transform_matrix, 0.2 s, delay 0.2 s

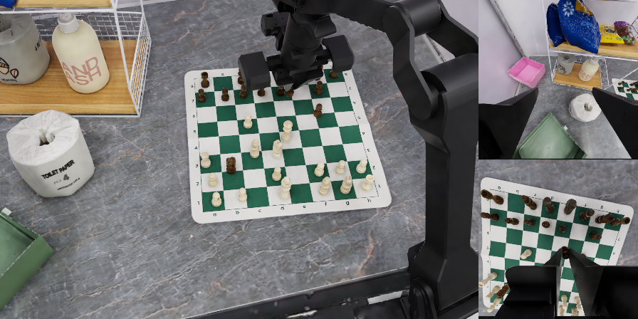R 422 -212 66, 17 1 -98, 6 -100 0, 8. L 354 306 293, 77 0 -64, 0 -100 0, 86. Camera -125 3 712, 53 -12 -84, -21 -98 1
right matrix: 0.983 0.062 0.173 0.422 0.061 -0.998 0.010 -0.212 0.173 0.001 -0.985 0.066; gripper: 0.008
left matrix: 0.641 0.002 0.768 0.354 -0.001 -1.000 0.004 0.306 0.768 -0.003 -0.641 0.293; gripper: 0.086

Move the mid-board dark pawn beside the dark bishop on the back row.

right matrix: 0.983 0.063 0.171 0.433 0.062 -0.998 0.011 -0.224 0.172 0.000 -0.985 0.058; gripper: 0.000
left matrix: 0.640 0.001 0.768 0.354 -0.001 -1.000 0.003 0.305 0.768 -0.003 -0.640 0.293
